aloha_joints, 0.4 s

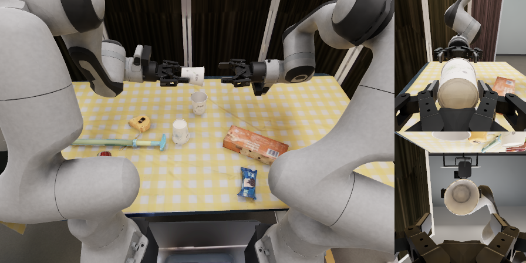R joints -28 33 23 -115 73 93 -9, 545 -59 214, -6 100 0, -100 -6 1, 85. L joints 10 23 -2 -124 -82 94 101, 535 75 209, 6 -99 -13, -100 -6 1, 56. Camera -196 -2 739, 65 3 -76, 4 -100 -1
[0.176, 0.401, -0.037, -2.163, -1.428, 1.644, 1.770, 0.66, -0.487, 0.582, 0.404, -2.015, 1.279, 1.629, -0.162, 1.00]

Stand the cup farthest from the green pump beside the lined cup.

[0.194, 0.426, -0.049, -2.173, -1.470, 1.586, 1.809, 0.66, -0.468, 0.566, 0.422, -2.043, 1.310, 1.661, -0.175, 1.00]
